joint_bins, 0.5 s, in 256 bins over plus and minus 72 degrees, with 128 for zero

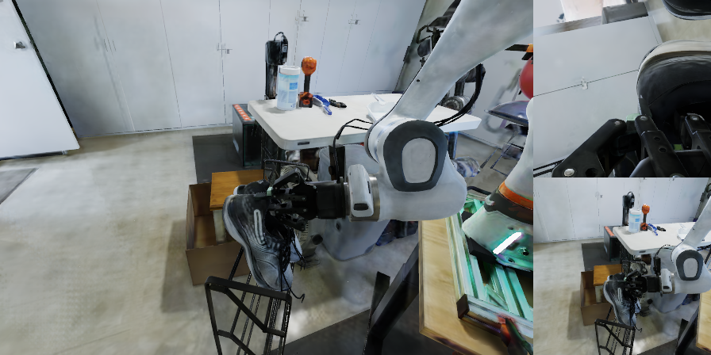R joints 17 17 24 -140 -155 122 83, 520 359 65, 92 32 -24, -28 9 -96, 23. Camera 339 676 370, 40 -73 -55, -86 -50 4

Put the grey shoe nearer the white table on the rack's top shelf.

127 128 129 128 128 128 127 1
